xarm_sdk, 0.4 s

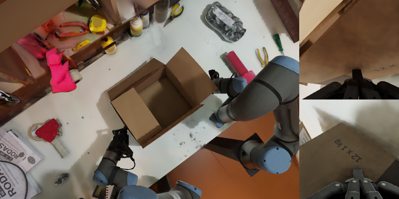R 495 -180 122, 52 59 -62, -77 2 -63, 0. L 503 194 117, 44 -71 -56, -78 1 -63, 0. Camera 430 92 1373, 10 -7 -99, -59 -81 0
right.set_servo_cartesian([495.5, -179.9, 121.7, -134.2, 27.7, -65.6])
right.set_gripper_position(0)
left.set_servo_cartesian([502.9, 194.1, 116.6, -131.6, -33.2, -122.4])
left.set_gripper_position(0)

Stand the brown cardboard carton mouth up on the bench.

right.set_servo_cartesian([490.8, -176.9, 109.5, -130.6, 26.1, -63.6])
right.set_gripper_position(3)
left.set_servo_cartesian([499.2, 193.7, 104.8, -127.4, -31.5, -125.0])
left.set_gripper_position(2)
